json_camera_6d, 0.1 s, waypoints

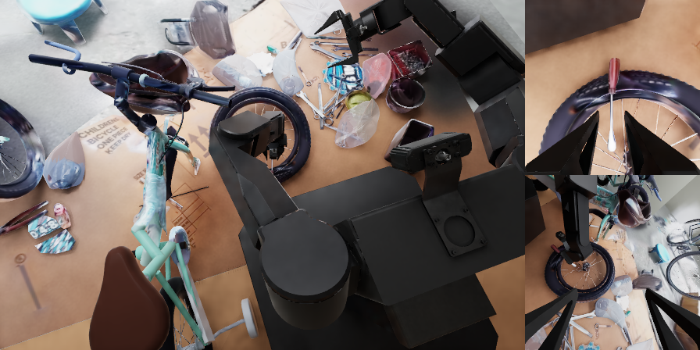R 178 -358 750, -83 28 49, -45 -85 -28, 95. L 38 -68 1028, 0 72 70, -100 -1 1, 37. Camera 1075, 0 -31 -95
{"right": {"position": [0.178, -0.358, 0.750], "rotation": [-0.336, 0.448, -0.828, -0.452, -0.848, -0.276], "gripper": 0.095}, "left": {"position": [0.038, -0.068, 1.028], "rotation": [-0.016, 0.697, -0.717, -1.000, -0.010, 0.013], "gripper": 0.037}}

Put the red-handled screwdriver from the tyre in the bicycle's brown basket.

{"right": {"position": [0.178, -0.358, 0.750], "rotation": [-0.334, 0.446, -0.830, -0.455, -0.848, -0.272], "gripper": 0.095}, "left": {"position": [0.038, -0.067, 1.030], "rotation": [-0.020, 0.696, -0.718, -1.000, -0.020, 0.007], "gripper": 0.038}}
